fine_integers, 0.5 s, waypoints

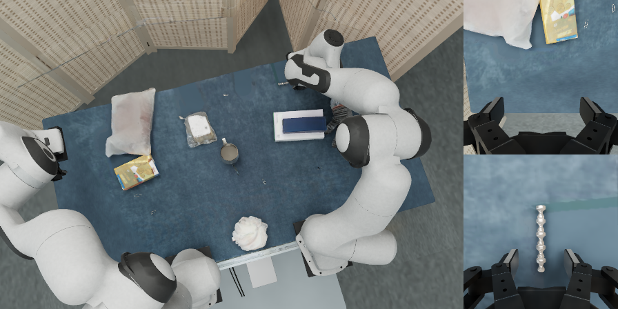R 605 -331 26, 2 21 -98, 100 -8 0, 52. L 453 514 304, 0 -1 -100, -100 -1 0, 85. Camera 164 51 1352, 16 -4 -99, -26 -97 0
60503,-33062,2650,-21964,-20330,-2300,5170,45346,51420,30436,22263,-22130,102,8495

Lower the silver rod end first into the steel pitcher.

60500,-33108,2430,-21922,-20314,-2251,1167,45291,51363,30459,22260,-22130,99,8494
